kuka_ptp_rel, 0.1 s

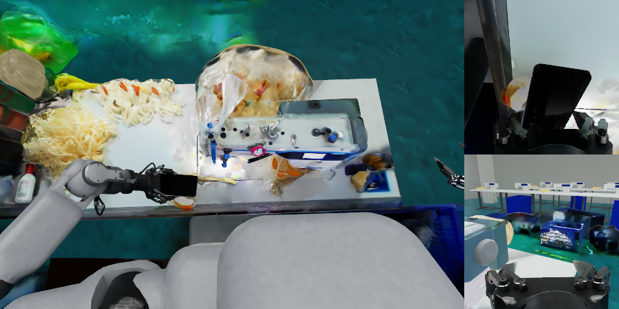R joints -117 45 99 86 51 -6 -73, 303 -580 231, 86 44 -26, 46 -89 1, 88. L joints 116 -10 -62 -123 150 -13 -55, 270 206 56, 6 -61 -79, 100 9 1, 76. Camera 106 29 945, 28 -1 -96, -4 -100 0

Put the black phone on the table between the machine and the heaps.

L: PTP_REL {A1 -0.12, A2 0.19, A3 0.00, A4 0.97, A5 -0.04, A6 0.83, A7 -0.45}
L: GRIP(60.3)
